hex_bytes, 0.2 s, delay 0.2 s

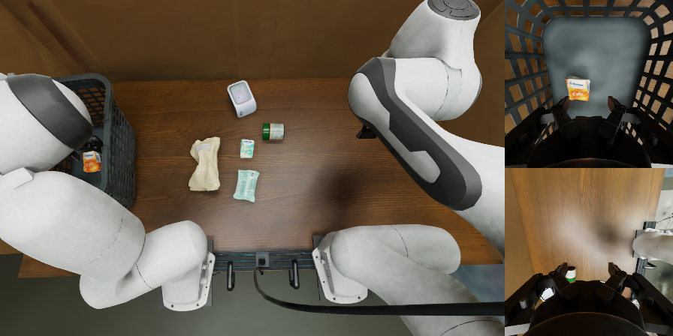R 285 575 340, 0 100 2, 2 2 -100, 85. L -581 807 332, -1 99 -14, 98 3 17, 78. Camera 907, 0 94 33, 100 0 0

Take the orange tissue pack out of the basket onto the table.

8008008008008008000008097F97FF800800800144
